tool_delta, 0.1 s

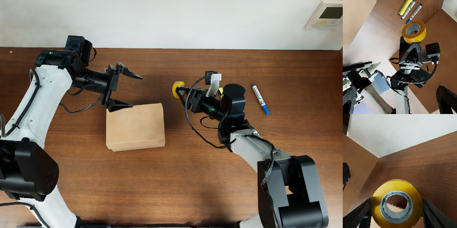R 44 653 391, -74 23 64, 57 72 40, 54. L -102 587 347, 87 49 1, 34 -61 72, 84. Camera 835, 1 90 43, 100 -1 0

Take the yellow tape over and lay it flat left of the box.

R497470498511506511489 L504509511497493486501
